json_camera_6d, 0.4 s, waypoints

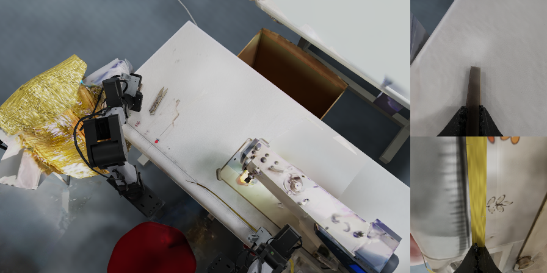R 254 385 1258, 37 27 89, 63 -78 -3, 2. L -256 -163 1440, 22 -40 89, 95 28 -11, 12. Camera 1341, 0 -30 -95
{"right": {"position": [0.254, 0.385, 1.258], "rotation": [-0.679, -0.572, 0.459, 0.631, -0.775, -0.033], "gripper": 0.002}, "left": {"position": [-0.256, -0.163, 1.440], "rotation": [0.203, -0.873, -0.443, 0.955, 0.277, -0.108], "gripper": 0.012}}

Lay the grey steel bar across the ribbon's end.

{"right": {"position": [0.253, 0.386, 1.258], "rotation": [-0.678, -0.574, 0.459, 0.630, -0.775, -0.037], "gripper": 0.000}, "left": {"position": [-0.254, -0.167, 1.410], "rotation": [0.210, -0.859, -0.468, 0.953, 0.286, -0.098], "gripper": 0.000}}
